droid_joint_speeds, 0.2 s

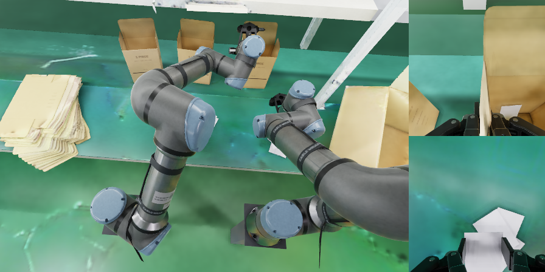R joints -77 -85 -134 -51 90 -3, 390 -332 74, 0 -1 -100, 25 -97 1, 52. L joints -118 -128 -76 -24 111 -22, 744 -153 215, 71 3 -70, 3 -100 0, 11. Camera -120 -22 955, 47 1 -88, 7 -100 2

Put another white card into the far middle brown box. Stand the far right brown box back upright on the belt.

[0.00, 0.00, 0.00, 0.00, 0.00, 0.00, 0.52, -0.04, 0.19, -0.11, -0.09, 0.03, -0.04, 0.55]
